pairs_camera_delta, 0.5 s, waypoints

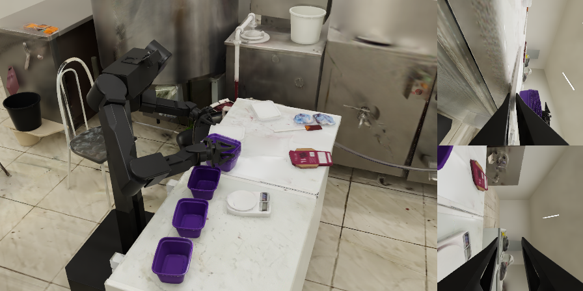R 55 23 1803, 98 -10 16, 1 -82 -57, 39. L -27 -110 2341, 80 51 -31, 20 -71 -67, 10. Camera 1240, 0 -83 -56

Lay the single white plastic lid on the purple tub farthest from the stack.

R: position x=+2 y=-1 z=+2 rotation rx=+0.1 ry=+3.0 rz=+1.6 grip=+1 | L: position x=+5 y=-23 z=-28 rotation rx=-3.7 ry=+2.9 rz=-3.2 grip=-7
